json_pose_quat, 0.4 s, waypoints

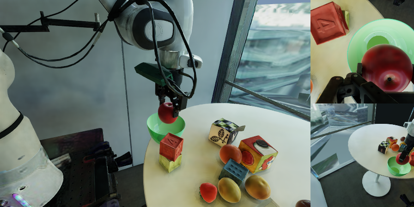R 442 46 145, -1 1 -100, -25 97 1, 72. Camera 226 -362 429, 33 81 -48, 93 -36 2
{"arm": {"position": [0.442, 0.046, 0.145], "rotation": [0.006, 0.124, -0.992, -0.005], "gripper": 0.072}}

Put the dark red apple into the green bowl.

{"arm": {"position": [0.441, 0.057, 0.142], "rotation": [-0.001, 0.132, -0.991, -0.001], "gripper": 0.032}}
